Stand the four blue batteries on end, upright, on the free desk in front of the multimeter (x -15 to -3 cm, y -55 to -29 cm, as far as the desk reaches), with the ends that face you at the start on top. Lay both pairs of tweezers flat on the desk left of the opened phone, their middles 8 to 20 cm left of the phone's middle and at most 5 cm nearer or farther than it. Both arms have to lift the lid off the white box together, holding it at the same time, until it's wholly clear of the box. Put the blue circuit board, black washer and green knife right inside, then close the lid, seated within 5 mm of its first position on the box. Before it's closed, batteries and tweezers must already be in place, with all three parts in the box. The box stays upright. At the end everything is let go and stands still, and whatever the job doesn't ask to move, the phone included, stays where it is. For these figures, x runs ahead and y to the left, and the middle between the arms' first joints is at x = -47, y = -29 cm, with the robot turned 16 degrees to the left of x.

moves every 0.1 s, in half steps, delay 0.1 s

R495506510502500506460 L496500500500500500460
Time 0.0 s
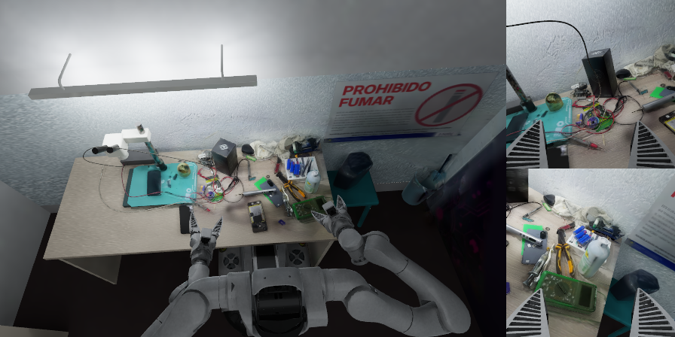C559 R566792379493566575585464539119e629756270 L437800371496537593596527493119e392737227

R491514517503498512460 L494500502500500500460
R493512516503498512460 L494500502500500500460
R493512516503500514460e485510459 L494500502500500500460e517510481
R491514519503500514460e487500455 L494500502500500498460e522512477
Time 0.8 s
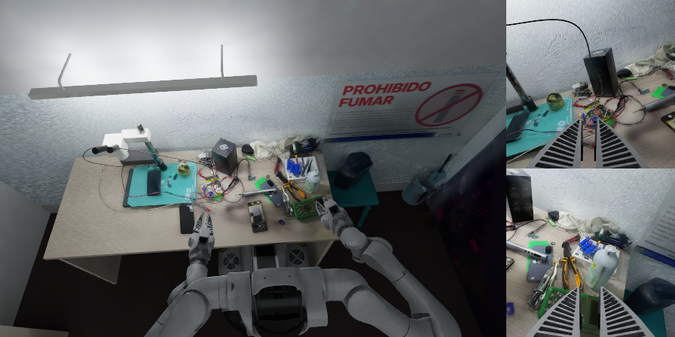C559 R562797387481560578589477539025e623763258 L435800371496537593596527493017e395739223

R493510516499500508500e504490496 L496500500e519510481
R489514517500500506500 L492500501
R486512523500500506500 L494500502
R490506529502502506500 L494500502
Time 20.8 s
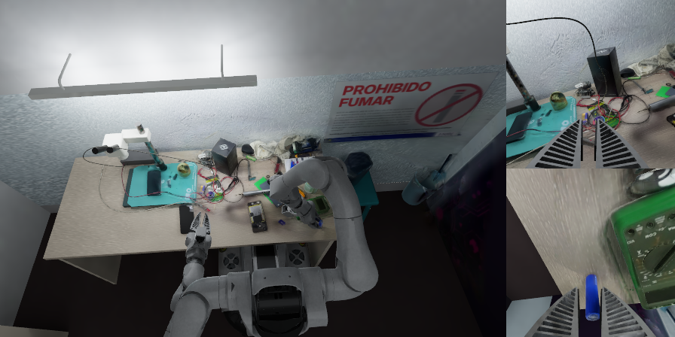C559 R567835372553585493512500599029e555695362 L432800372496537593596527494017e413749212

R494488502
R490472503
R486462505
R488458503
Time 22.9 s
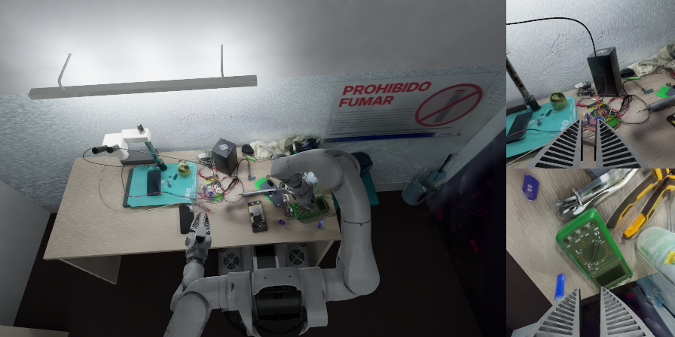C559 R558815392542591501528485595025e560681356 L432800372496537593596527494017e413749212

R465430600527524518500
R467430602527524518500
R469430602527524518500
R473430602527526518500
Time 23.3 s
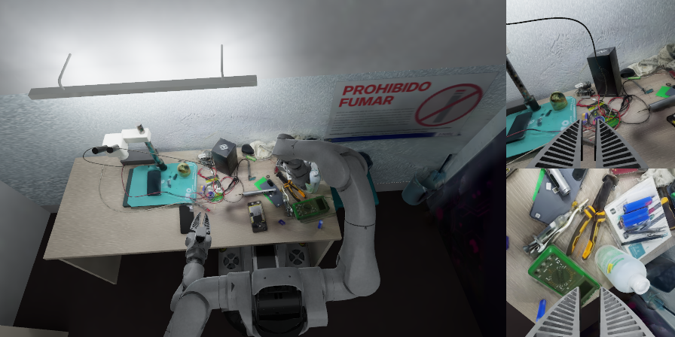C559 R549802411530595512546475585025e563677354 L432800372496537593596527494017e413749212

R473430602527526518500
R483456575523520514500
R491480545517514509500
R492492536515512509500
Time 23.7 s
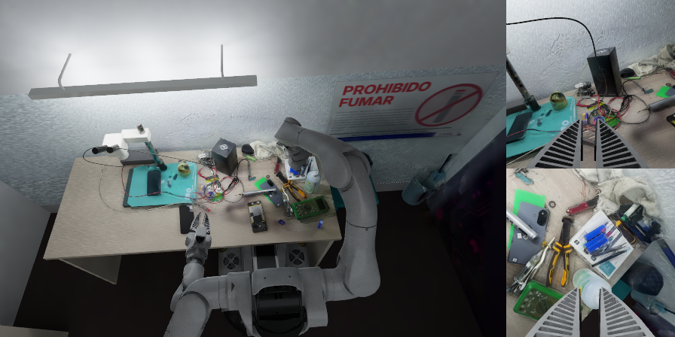C559 R544791427523594524562467571025e564675352 L432800372496537593596527494017e413749212

R494494534515512509500
R496496526512508505500
R496506524514510507500
R494514526517514509500
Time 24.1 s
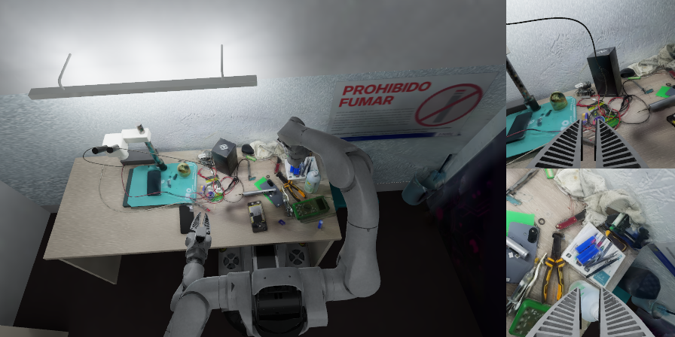C559 R542791432520593531568464564025e566673351 L432800372496537593596527494017e413749212

R496516528519516511500
R499508520514510507500
R499512516514510507500
R497520518515512509500
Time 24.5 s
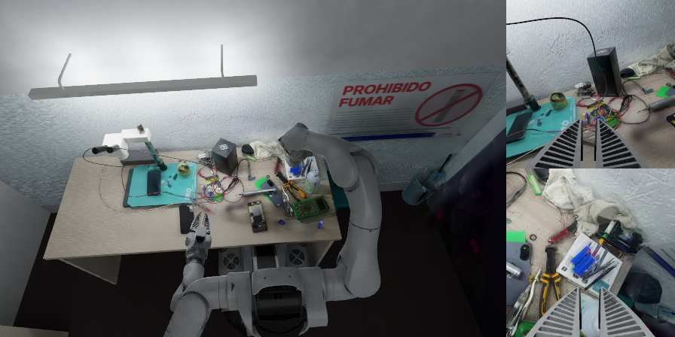C559 R541793436518591538574462555025e569673351 L432800372496537593596527494017e413749212

R499524520517514509500
R501518514514512507500e528512504
R501520512513512509500e532518506
R497528512515514511500
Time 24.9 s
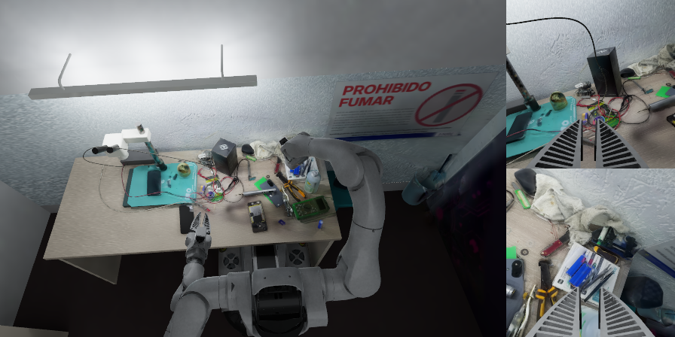C559 R540797439516587548581461544025e573674351 L432800372496537593596527494017e413750212

R497530514517514511500
R499524510514512507500
R503526510514512507500
R501528512515514509500e525534516
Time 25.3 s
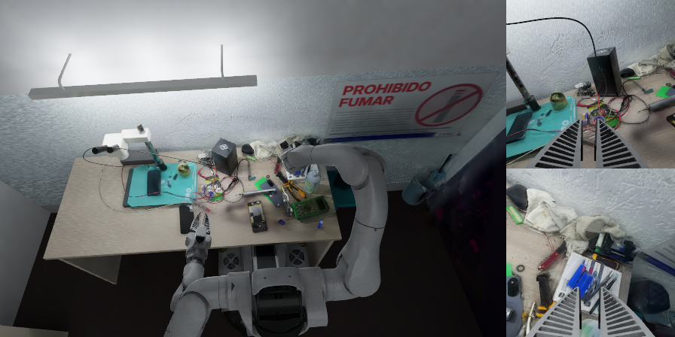C559 R539801442515582555585462535025e576677352 L432800372496537593596527494017e413750212

R503532512517516511500e527540518
R499528510513512509500
R501526508512512507500
R501526512515512509500
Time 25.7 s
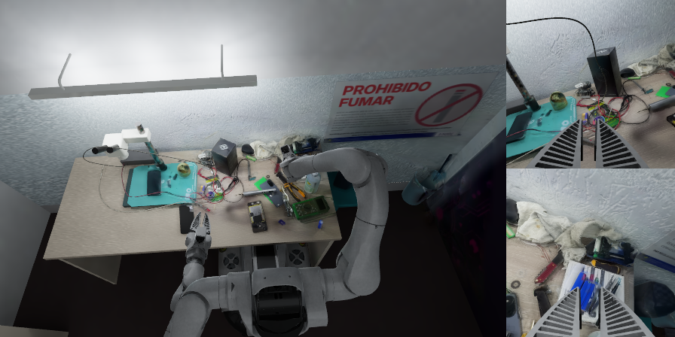C559 R538806445515576563591464522025e579683355 L432800372496537593596527494017e413750212

R501532514517514509500
R505528508514512507500
R504528506512512507500
R503528510516514507500e477530518
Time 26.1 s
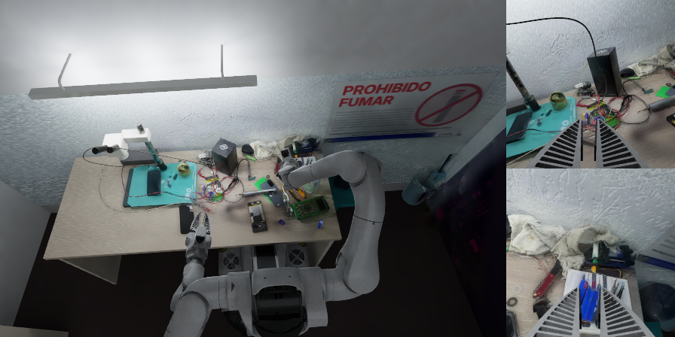C559 R537810447515570570594468512025e577689359 L432800372496537593596527494017e413750212

R503532512517514509500e467534520
R504528506512510507500
R504528506512512507500
R507528511516514507500
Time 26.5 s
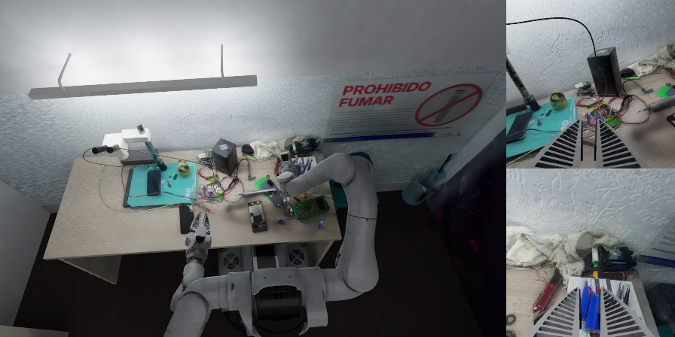C559 R536813449516564575596473503025e573695361 L432800372496537593596527494017e413750212

R503530512516514507500e461546517
R505528508514512507500e459538513
R499522508512508505500
R505522508508508505500
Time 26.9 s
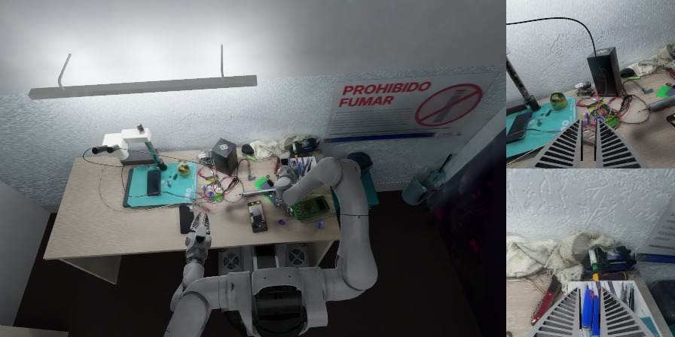C559 R535818452519558580597478493025e568702364 L432800372496537593596527494017e413750212

R511522509506508502500
R512518507506508502500
R512518505506508502500
R510516507506506502500e480522503
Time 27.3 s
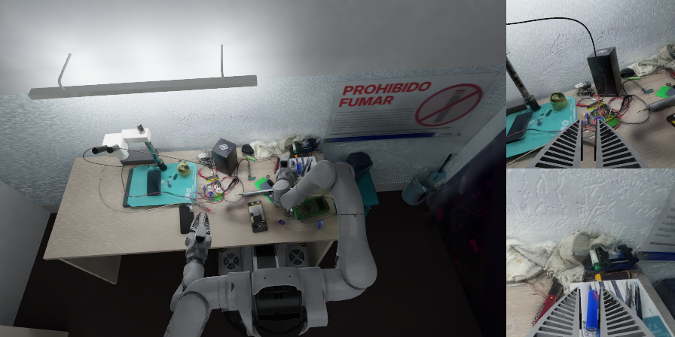C559 R535821453520555581598481489025e565708365 L432800372496537593596527494017e413750212

R510514507506506500500e480518503
R504508504
R510508503
R512508505
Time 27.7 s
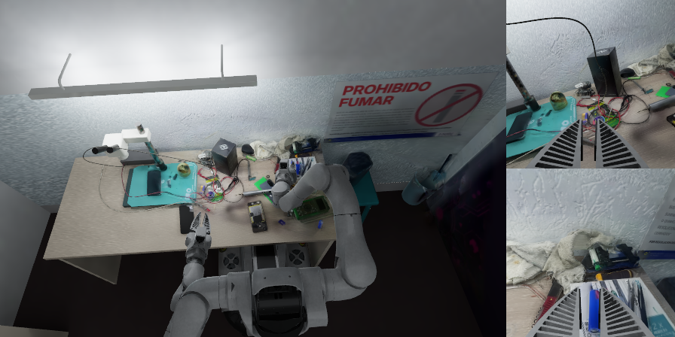C559 R535823454521553582597482486025e562711366 L432800372496537593596527494017e413750212

R514508505
R512510503
R510510503
R510508505
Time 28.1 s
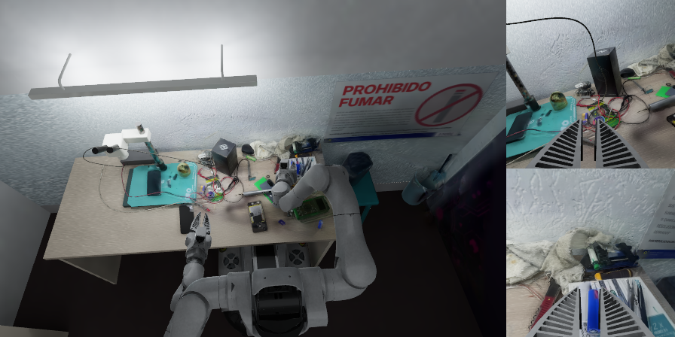C559 R536824455522552582597482486025e562713366 L432800372496537593596527494017e413750212

R510508505
R510508503
R510508503
R508508503
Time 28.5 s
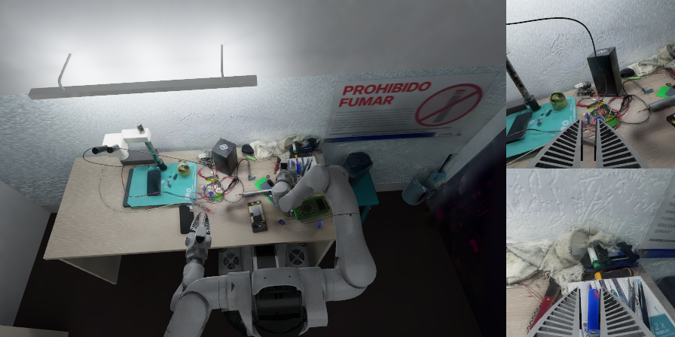C559 R536826455522552582597482485025e562714366 L432800372496537593596527494017e413750212

R508508503
R510508503
R510508503
R508510503
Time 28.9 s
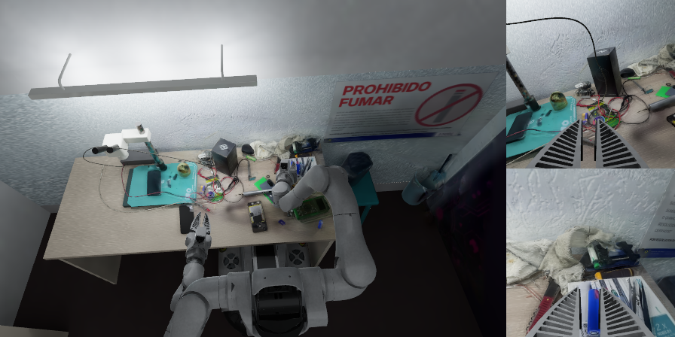C559 R536826456522552582597483485025e562715366 L432800372496537593596527494017e413750212

R508510503
R508508503
R508506501
R508504501
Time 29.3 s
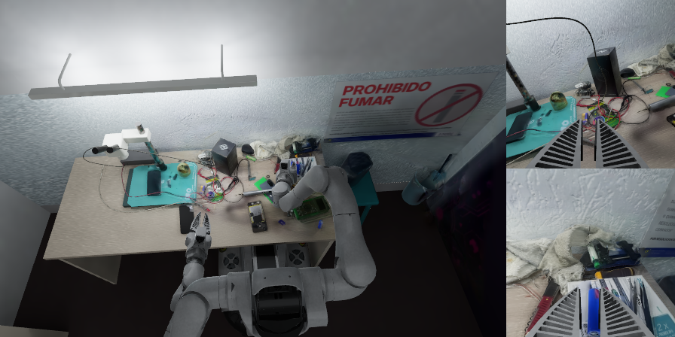C559 R536827456522552582597483485025e562716366 L432800372496537593596527494017e413750212

R508504501
R508504501
R504502500
hold
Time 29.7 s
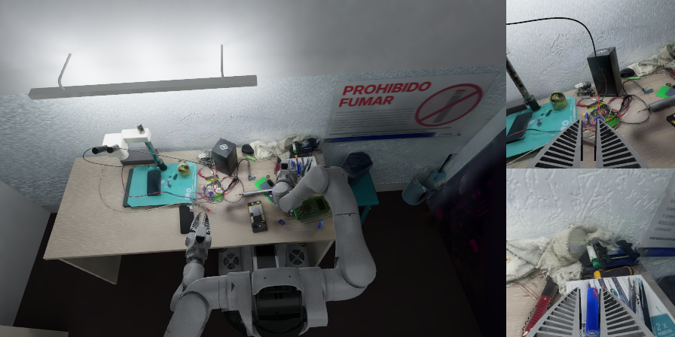C559 R537828456522552582597482485025e562716366 L432800372496537593596527494017e413750212

hold
R502512496
R501522492
R498522494
R498518498
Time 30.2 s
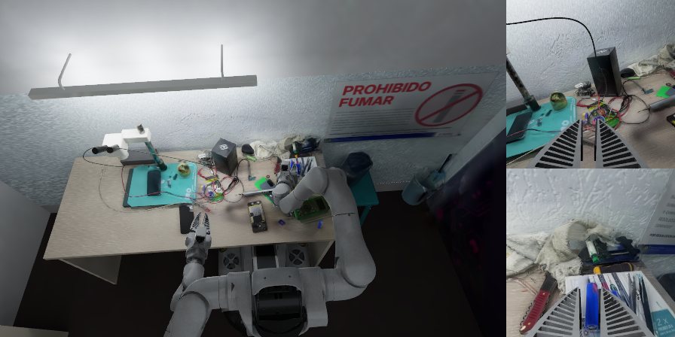C559 R537831455523553582597482485025e562718366 L432800372496537593596527494017e413750212

R498510502
R498504502
hold
hold
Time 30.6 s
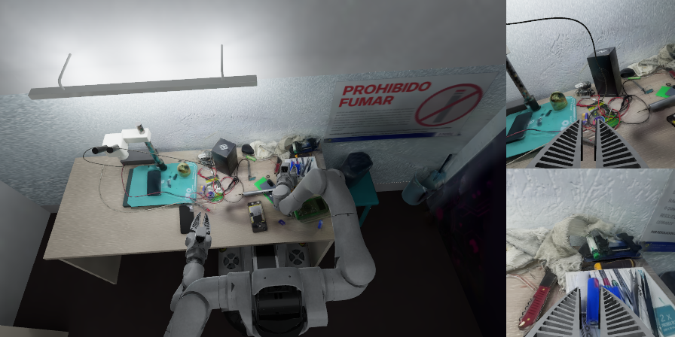C559 R537833455523552582597482485025e562720366 L432800372496537593596527494017e413750212

R492498501
R486498503
R484500503
R482500501
R490502497
